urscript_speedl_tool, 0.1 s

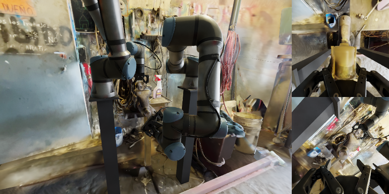R 29 337 680, -28 0 96, 62 -77 18, 88. L -48 201 907, 0 100 0, 95 0 30, 74. Camera 394, 0 29 96, 100 0 0

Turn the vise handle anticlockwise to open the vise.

speedl(in_tool([0.001, 0.009, 0.251, 0.00, 0.00, 0.00]), a=5) # right
rq_move(0) # right
speedl(in_tool([0.000, 0.000, 0.000, 0.00, 0.00, 0.00]), a=5) # left
rq_move(157) # left
